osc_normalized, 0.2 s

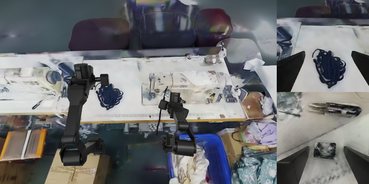R 256 -270 14, 42 -20 -89, -44 -90 0, 65. L 349 209 281, 74 1 -67, 2 -100 0, 86. Camera -118 -40 973, 47 1 -88, -2 -100 -2

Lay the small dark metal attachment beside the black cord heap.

[0.006, 0.000, 0.017, 0.000, -0.015, 0.001, -0.51, 0.000, 0.000, 0.000, 0.000, 0.000, 0.000, -1.00]
